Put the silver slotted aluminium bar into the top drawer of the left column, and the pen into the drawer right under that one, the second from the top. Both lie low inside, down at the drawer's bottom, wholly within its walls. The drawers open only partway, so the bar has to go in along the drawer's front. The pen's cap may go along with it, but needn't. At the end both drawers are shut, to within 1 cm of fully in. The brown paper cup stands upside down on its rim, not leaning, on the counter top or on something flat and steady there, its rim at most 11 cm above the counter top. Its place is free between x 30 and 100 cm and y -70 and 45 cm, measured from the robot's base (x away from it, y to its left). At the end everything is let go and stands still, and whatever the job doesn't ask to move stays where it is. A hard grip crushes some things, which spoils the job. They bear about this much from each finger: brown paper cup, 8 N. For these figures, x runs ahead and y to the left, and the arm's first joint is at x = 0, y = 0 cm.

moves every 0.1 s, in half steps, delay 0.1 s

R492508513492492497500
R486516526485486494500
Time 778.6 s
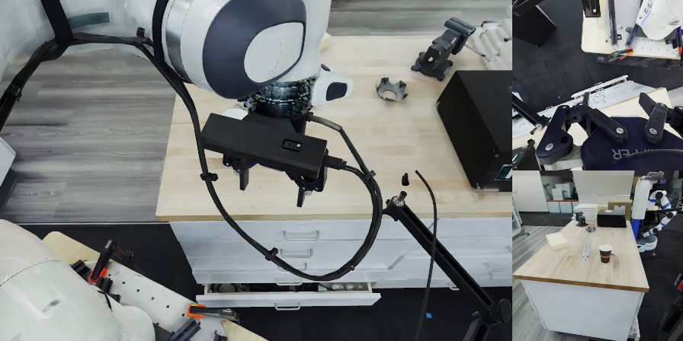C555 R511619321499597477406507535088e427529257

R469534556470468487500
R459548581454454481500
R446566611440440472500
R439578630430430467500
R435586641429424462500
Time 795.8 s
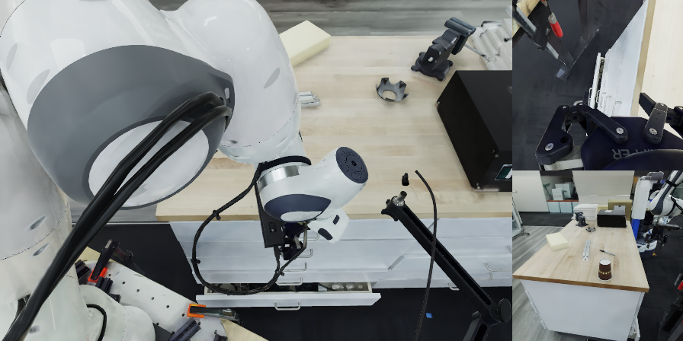C555 R520702338472595513488483598088e481541301

R567576448529528480500
R540546466516520486500
R522524479508514491500
R506510487501510496500
R500502486497508495500
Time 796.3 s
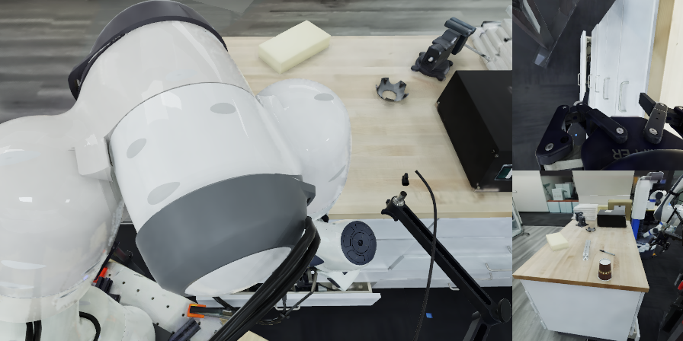C555 R529711334480594529495469595088e493549294

R499500482496508497500
R498500477496508497500
R494500475496508499500
R491500478496506499500
R490500484
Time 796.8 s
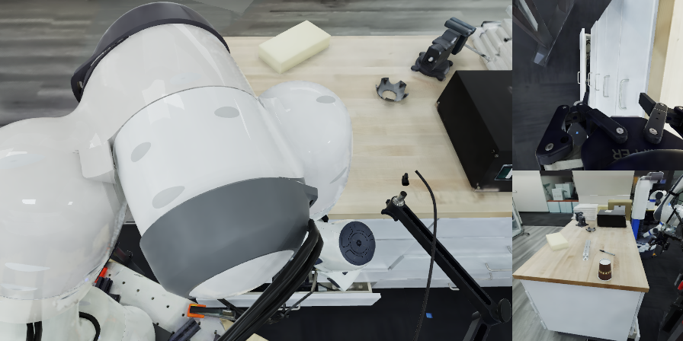C555 R530712332482594529497470595088e494549294

R493496493
R496494499
R500492502
R500492502
R500494502
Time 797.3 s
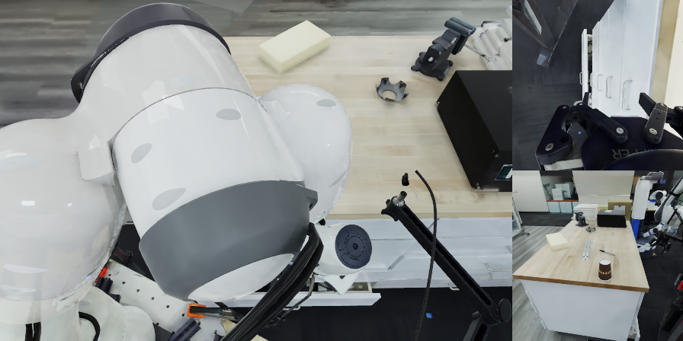C555 R529712331483594528498471596088e494549294

R500494500
hold
hold
hold
hold
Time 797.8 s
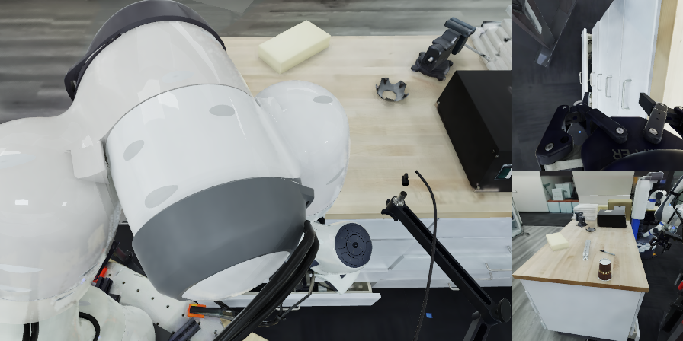C555 R529711331483594528498471596088e494549293

hold
R499528506506498503493
R500554510510498504493
R501602518519496507482
R508644526525494506487
R517678531531494507476
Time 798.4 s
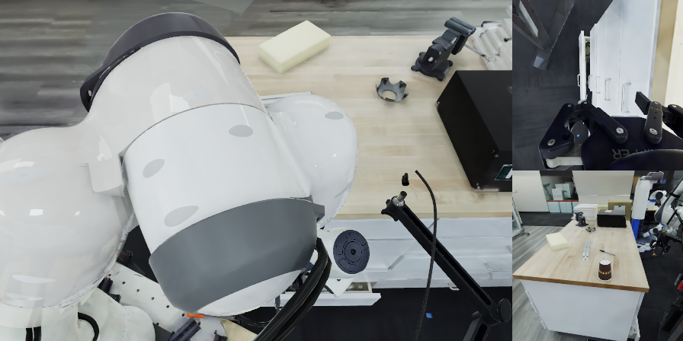C555 R526717333480592533499466594069e499556290

R521700536533494507486
R524708540536496506475
R528710543538496506483
R542698555540498502482
R556686566544498501488
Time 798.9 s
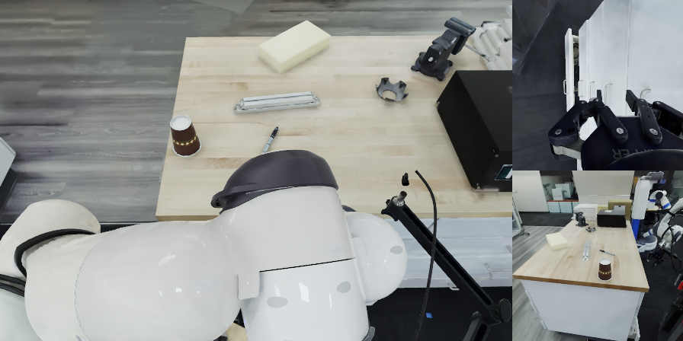C555 R528746337474583549500449586040e515585280

R577664577547500497500
R588646581548500493500
R567628576535500494500
R538614569523500494500
R507598558513498496500
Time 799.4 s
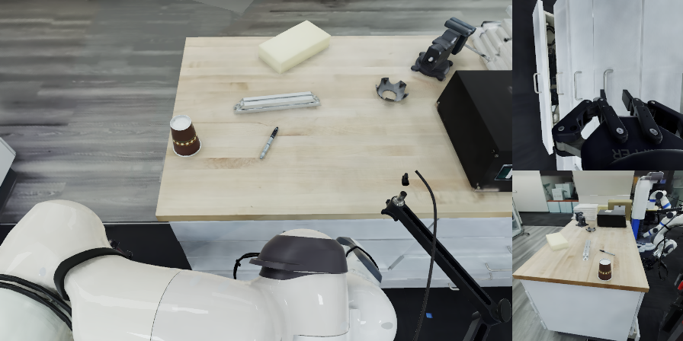C555 R540766350476569568502430572036e519614276

R490584549507494495500
R487566532503492496500e487564543
R491552517501492496500e490544537
R493540507501492496500
R492534499501494496500
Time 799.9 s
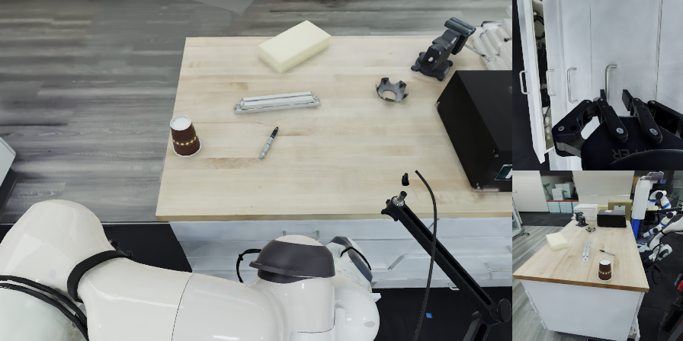C555 R540772357476568570501428570036e517624279

R489532492500494498500
R487534492500494498500
R487532494
R490524498
R496512501
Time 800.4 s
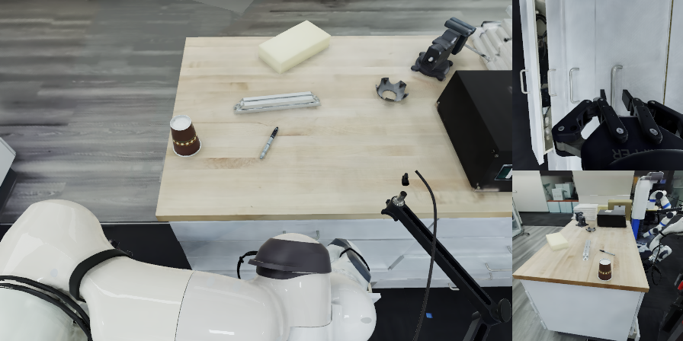C555 R539776356475568569499428570036e517626280

hold
R504496501
R502494498
R500494498
R498496498
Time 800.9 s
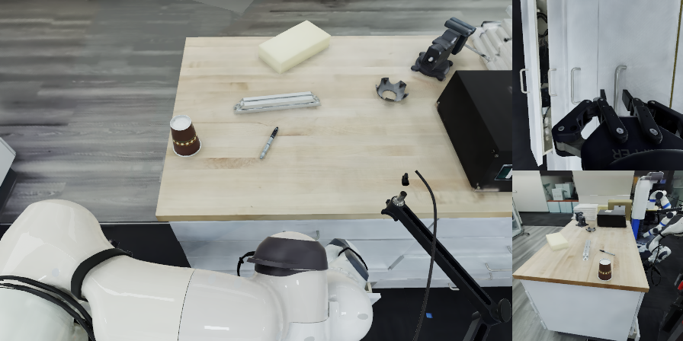C555 R539777357476568569498428570036e517628281

R498496498
R498496498
R498496498
R498496498
R498496498
R495498503500500502464
R494500509500500502464
R494500509500500500467
R497500508500500500476
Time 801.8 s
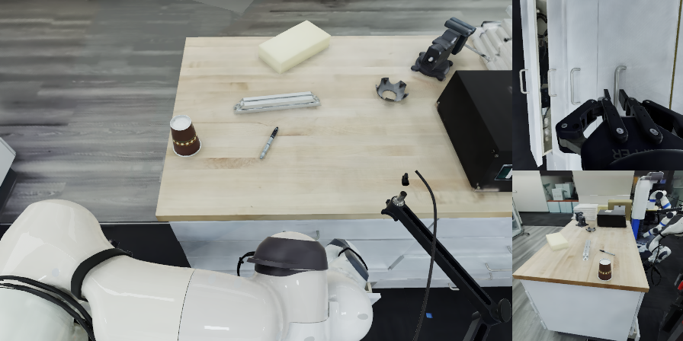C555 R539777357475567570498428569014e517628281

R497502506498500500486
R497506504498500500489
R498506477494500501489
R498506451489498502489
R499504405483496505490
R500504360476492508490e511452496
R500504324472490512490e511442494
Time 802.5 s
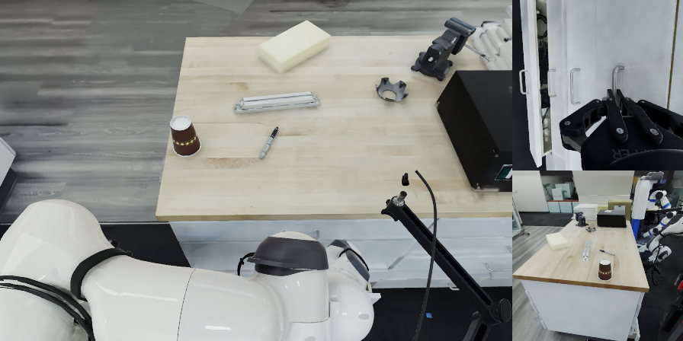C555 R539776353473567569498428570011e517626281

R501504302466490513490
R502504300464492510490
R502504310464492510490
R500504334468492509490
R501502356470492509490
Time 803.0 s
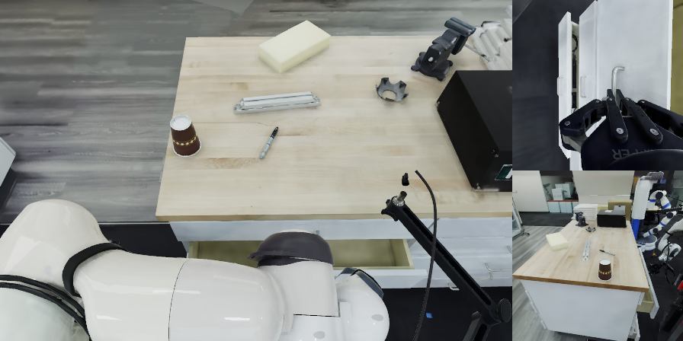C555 R539776323466574558499438579011e518619278

R500502385474494508490
R501502405479494507490
R500502439483496505490
R500502464487496504490
R499502482489496502490
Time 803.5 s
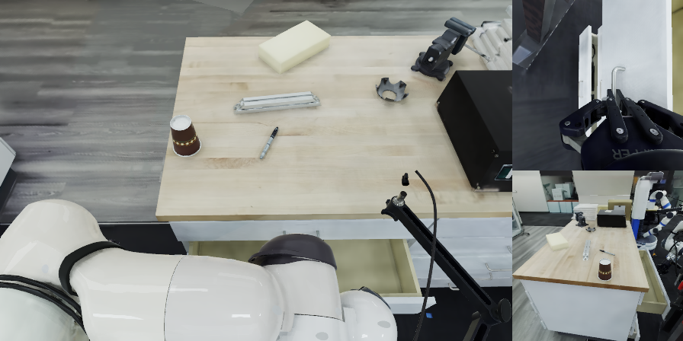C555 R539776307463578551499445583011e519617277

R498502489491498503490
R500502490491498503490
R500502490491498503490
R499502492494498501490
R499502492
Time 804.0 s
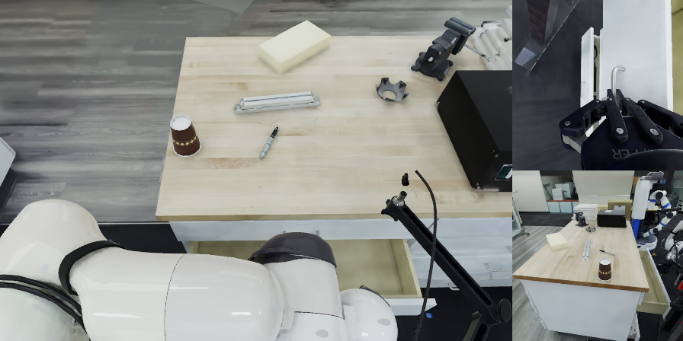C555 R539776307461578549499447585011e519616277

R499502492
R499502492
R499502492
R499502492
R499502492
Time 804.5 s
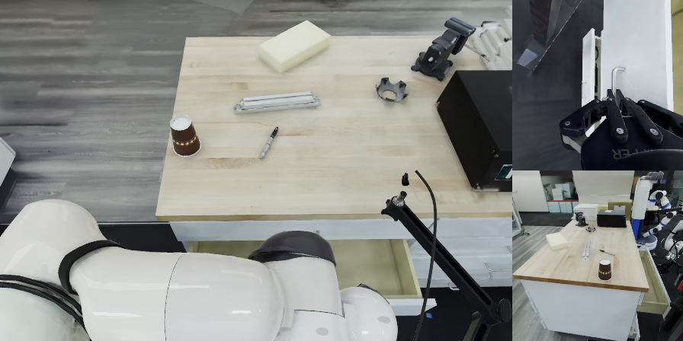C555 R539776307461579548498447585011e519616277

R499502494
R499502494
R499502496
hold
hold
hold
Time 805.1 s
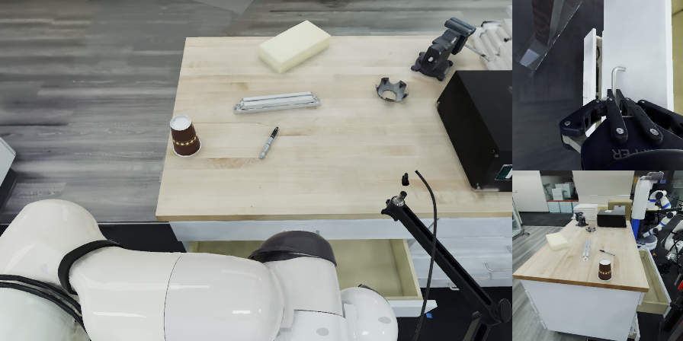C555 R539776306461579547498448585011e519616277

hold
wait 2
R500502502500500500516
R500502502500500500516
R508484491500500500516
R514464488502500500507
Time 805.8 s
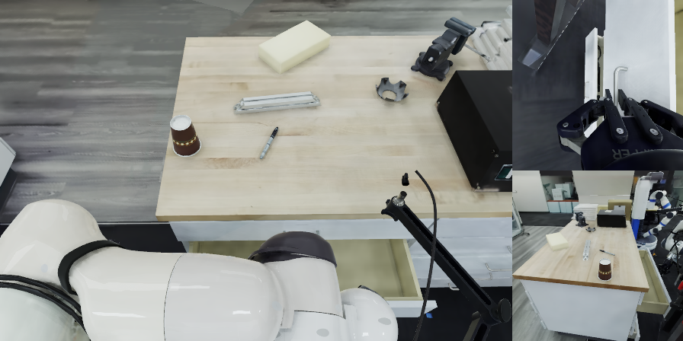C555 R540777304462580546498449586027e519615278

R524442488490498500500
R533424483474498500500
R537406482450500498500
R537396486429500499500
R528388502421500498500
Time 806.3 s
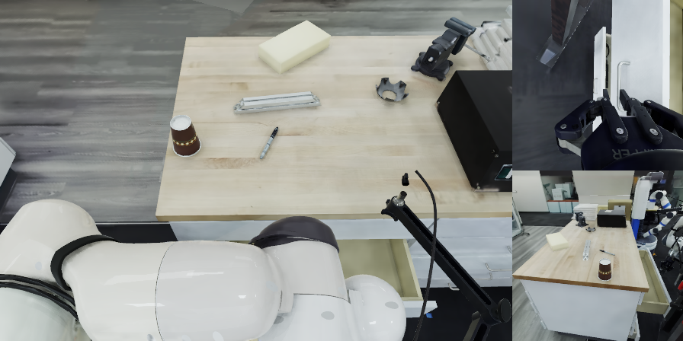C555 R546769297464588531498466594026e518606286

R522384514417500497500
R494384538438502494500
R469388556461502492500
R435388579489504490500
R413384589508504489500
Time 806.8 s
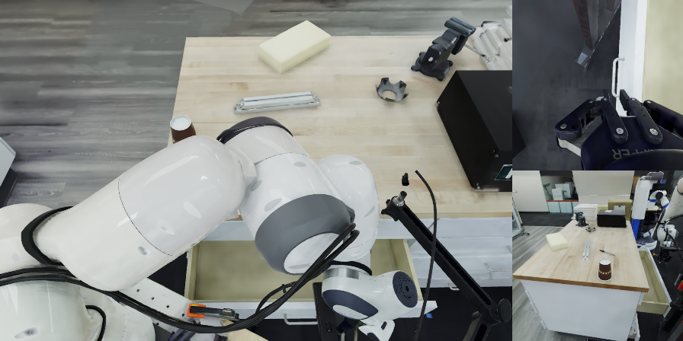C555 R548751303469595497494501600026e510587311

R400378604520504489500
R394372619528502488500
R390368628532498487500
R392366631532496487500
R398362630530492487500
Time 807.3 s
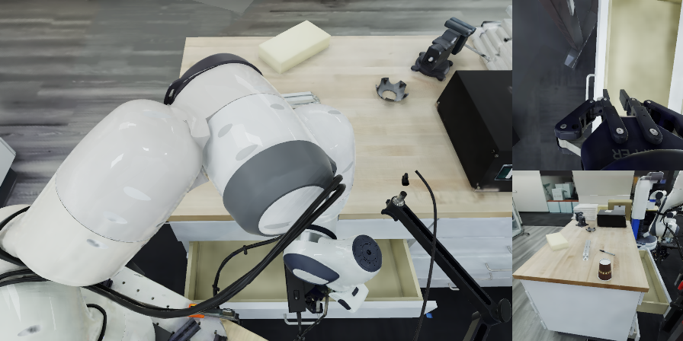C555 R532733322478597509494490599026e500567312

R407358627529488486500
R422354631523482485508
R432350633519476485508
R448348637511468483519
R455346641504464485513
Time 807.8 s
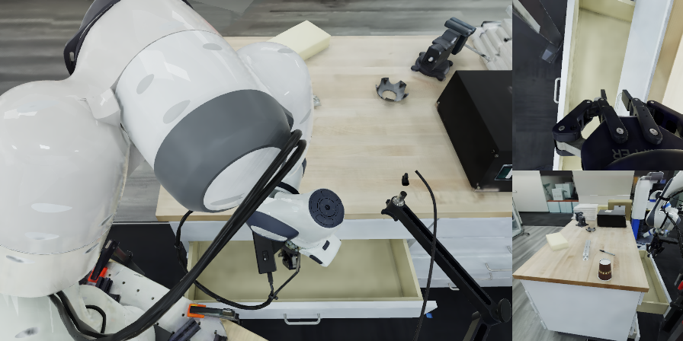C555 R520711344486597518479479596037e485548309

R460350650499460484522
R460356650496456485513
R463376654494454485526
R469394659492452485519
R479430669490448484512
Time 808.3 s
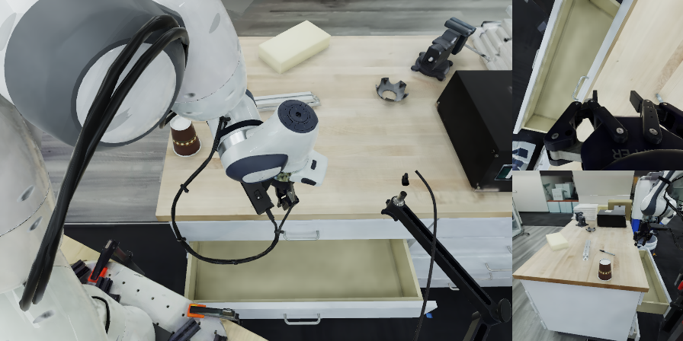C555 R516687371496599514448486584071e467538312

R487458680489446482500
R496498688487444482500
R504530693487442480500
R508556690485444481500
R513570686485446481500
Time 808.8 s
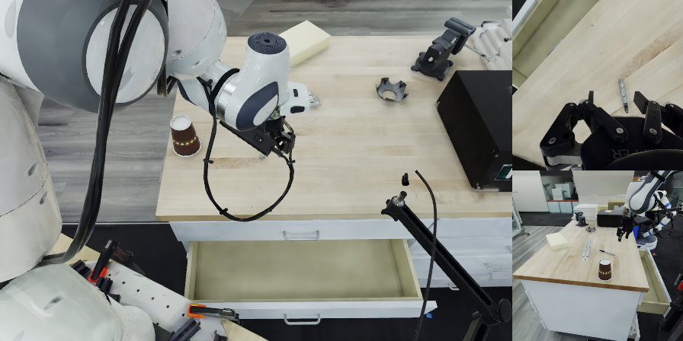C555 R514682402507599511419500559074e463542321

R513564658486456484500
R513552632488466486500
R510534589489478492500
R509516556490486496500
R505506533492492499500
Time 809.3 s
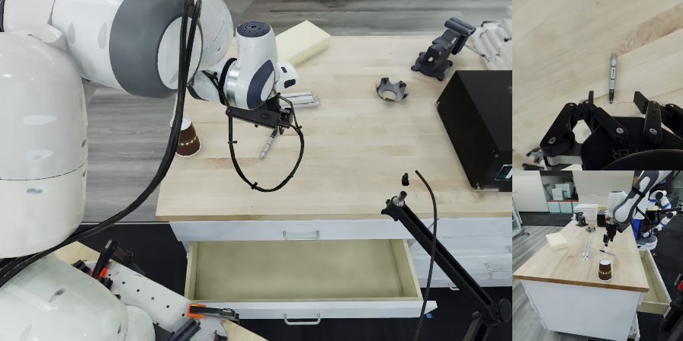C555 R515691422514599509409509541074e465553335

R502498523494496499500
R497498518494496499500
R493498517494498501500
R492500515494498501500
R494502511
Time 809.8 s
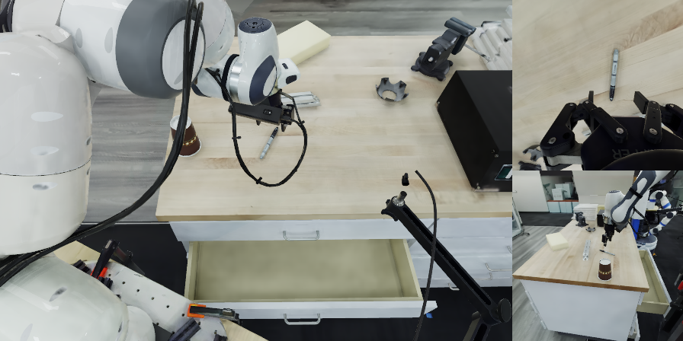C555 R516690424514599507409510539074e465555337

R499504506
R502504500
hold
hold
hold
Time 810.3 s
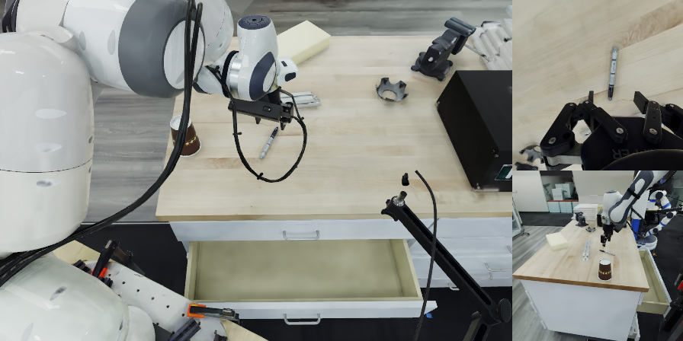C555 R516691425514599505409511539074e465557338

R496498499
R496498499
R496498499
R496498499
R496498499
R496498499
R492516497
R491534494
R487562492
R485584490
R489586494
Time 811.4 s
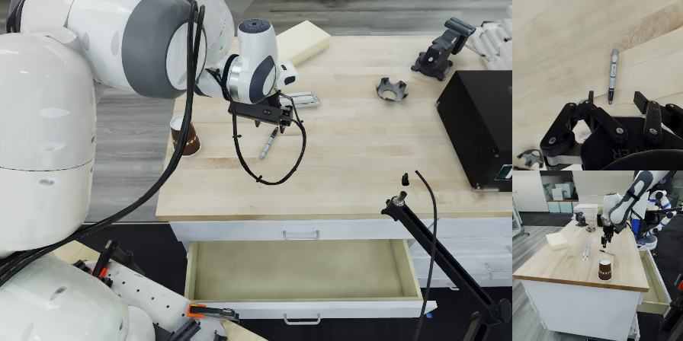C555 R515696423513599504408511539074e465559339

R494578499506502499500
R501562504506502499500
R505550509506504499500
R508532511504504499500
R510520514
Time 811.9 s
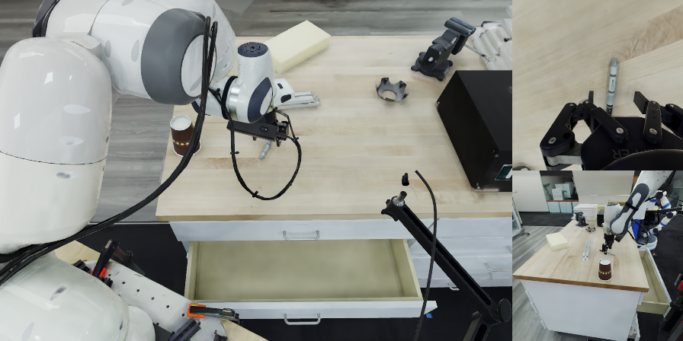C555 R514708422513599504408510538074e467564343

R510512514505502497460
R508508511505502497460
R509508509504502499460
R507508507504502499460
R505506505502502498460
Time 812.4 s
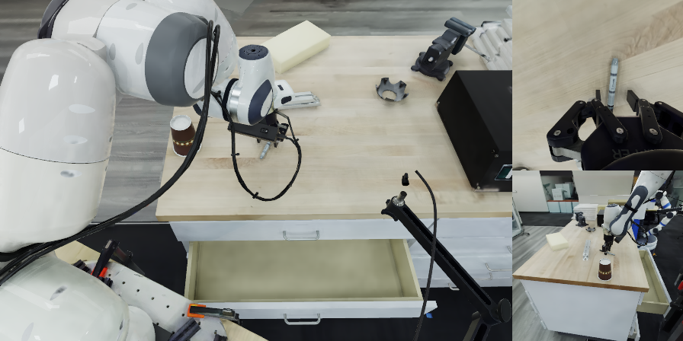C555 R514709423513599506408510539042e467566344

R504504503502502498460
R502504500500500500467
R500504498500500500476
R500502498500500500485
R500502498500500500489
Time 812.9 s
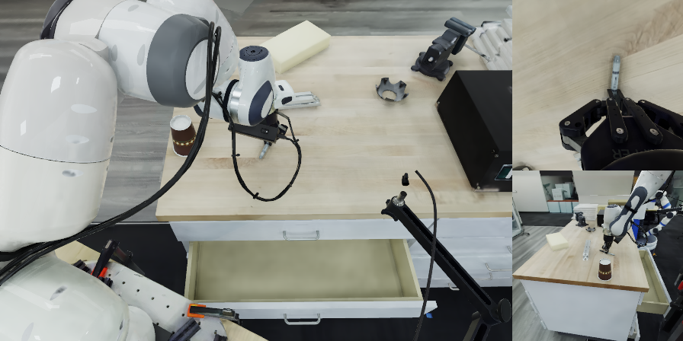C555 R515709424514599507409510540011e467566344

R500482498500500500489
R500462498500500500489
R498442498
R499422496
R495430493
R492444485
R487462478493500503490
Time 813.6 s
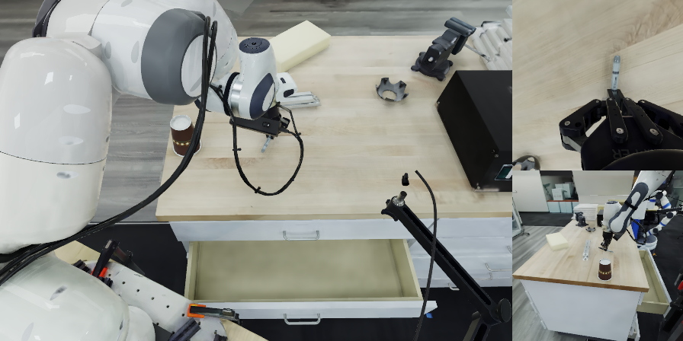C555 R517702426515598509409510540011e467564343

R486476475493500503490
R486480475493498503490
R485480477
R487478480
R490482486
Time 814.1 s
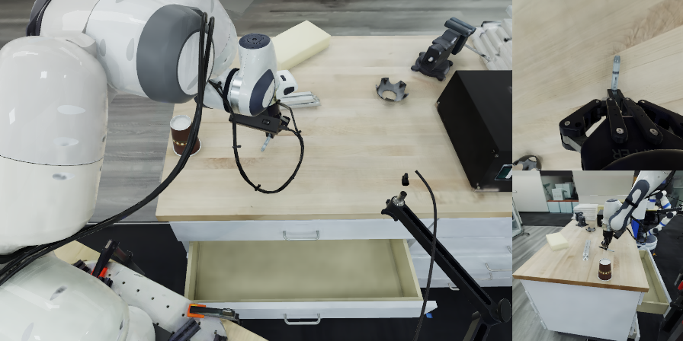C555 R516701424514599507409510540011e466562341

R493488493
R494496497
R496502501
R497506504
R499506506
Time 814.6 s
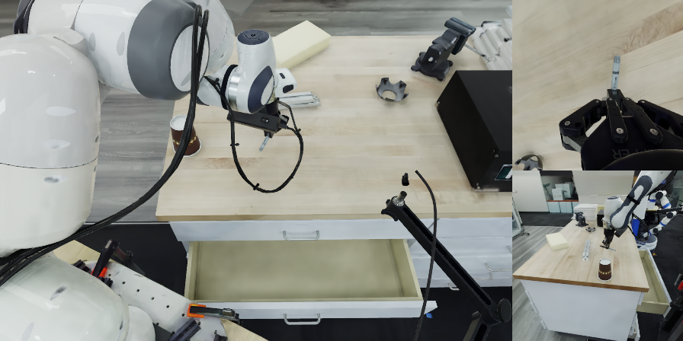C555 R515699422514599506409510540011e466559340

R503504507
R503504505
R503504505
R503504505
R503504505
R503504505
R492502485502506500490
R482502463502512500490
R458498418504524501490
R438490381506534501490
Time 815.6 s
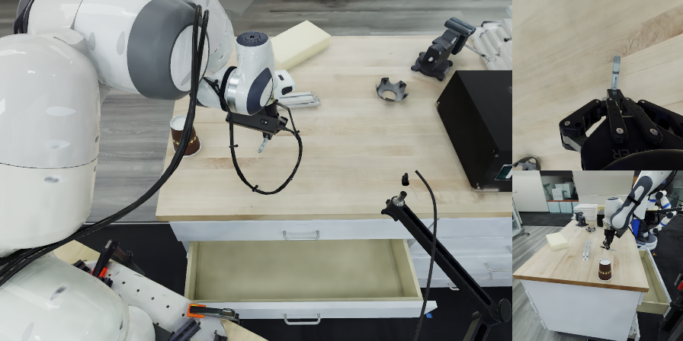C555 R513700420513599505409510541011e464557339

R421480348506542501490
R408468327508546501490
R404462317508548503490
R403462310508550503490
R411464308510554504490
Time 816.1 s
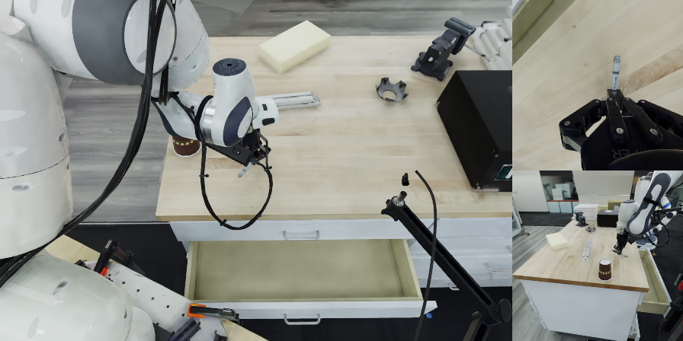C555 R500701393513599504422508561011e458547332

R419468309510556504490
R443480309512562504490
R465488312512566504490
R512504326512570504490
R548516340512574504490
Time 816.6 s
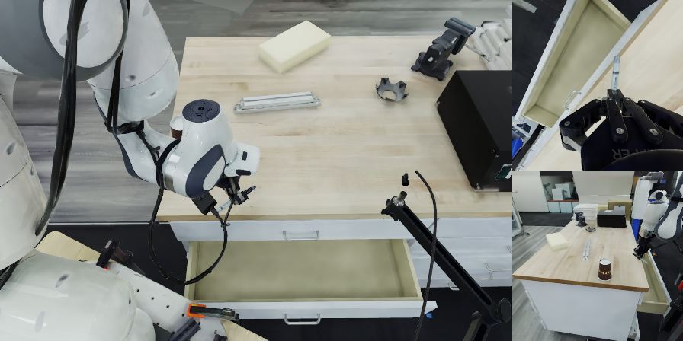C555 R491701360512599503447504585011e456539322

R590530365512574504490
R618542383512574504490
R619574412510566502490
R612606435510558502490
R575642474508542501490
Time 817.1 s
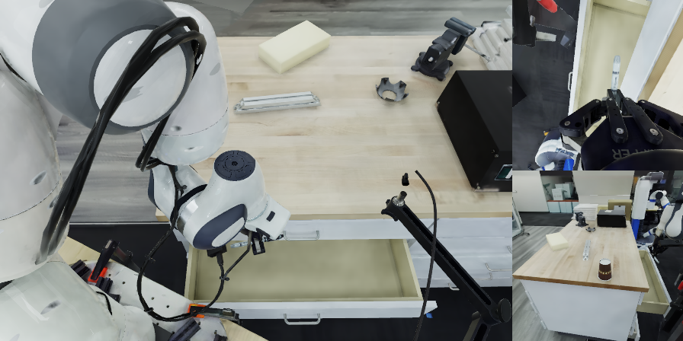C555 R511708336512599502485499599011e473545318

R546668501506528503490
R521682524504518503490
R507686533504512501490
R505680533504510499490
R508674528505508497490
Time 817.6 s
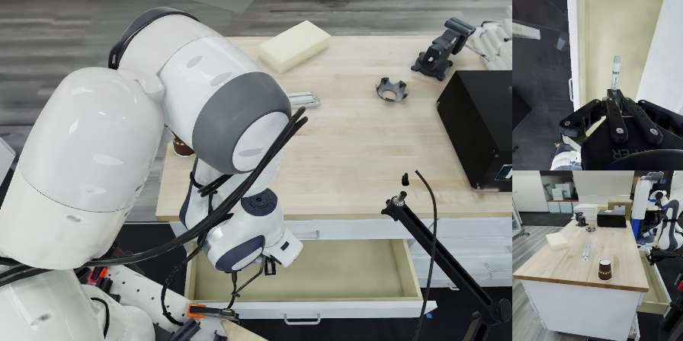C555 R515735337509600502494498600011e492569326

R511666520505508497490e537674550
R513660518503508496490e524668540
R516656517503506496490
R518654515503506494490
R518648515503506494490
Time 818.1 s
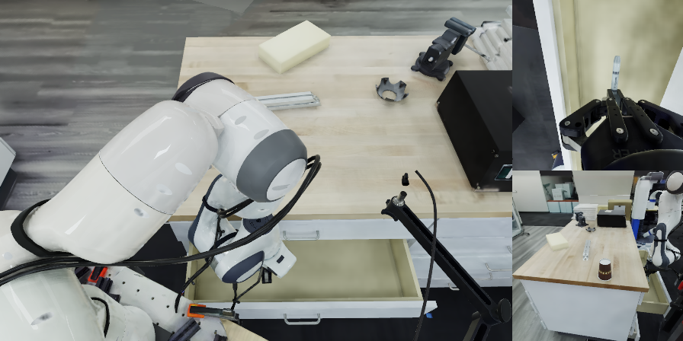C555 R514762339508600502496498600011e499596332

R516642513503504492490
R514618512503504492490
R515594510503504492490
R515560508503506494490
R517534507503506494490
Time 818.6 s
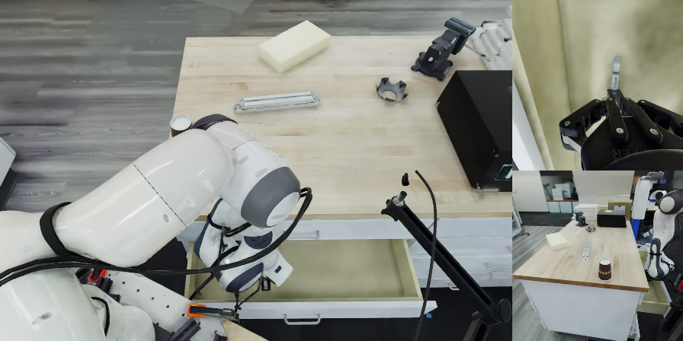C555 R514782340508600503495498600011e499615333

R515514504503506494515
R514504504503506494515
R512500502501506496515
R510500500501506496507
R509502497
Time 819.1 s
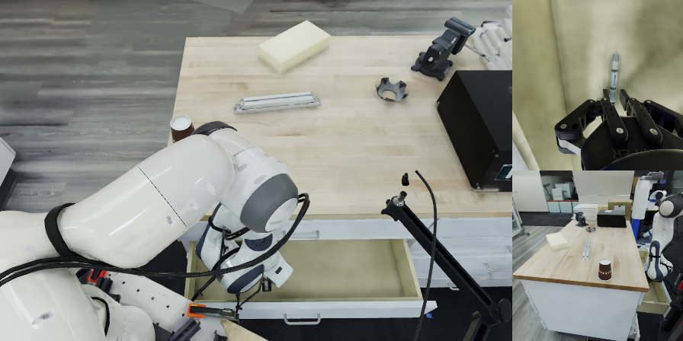C555 R515784341509600503497497600026e498619333

R505502497
R503502496
hold
hold
hold
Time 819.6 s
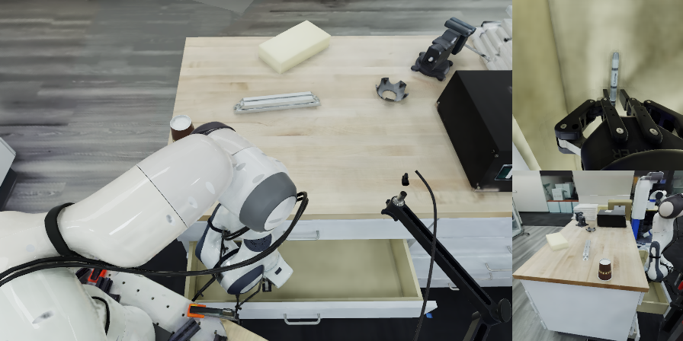C555 R516784341511599503498497600026e498619334

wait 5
R500474498
R501448496
R499404492
R496362487
R495330479499498504495
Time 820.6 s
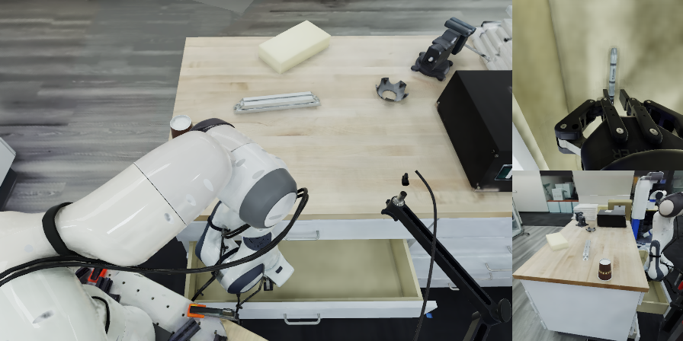C555 R518778341513599504498496600026e498612333

R492312472497498508495
R509334447493498517500
R525360421492498527500
R550400392488498539489
R571426374487496544489
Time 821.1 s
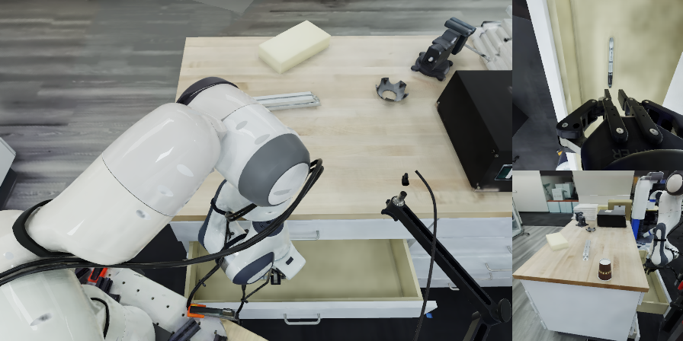C555 R524755335506600500501500600018e502590325

R582444369488496547492
R586456378490496547500
R588464391492496547490
R589470399492494547490
R587476411493494545492
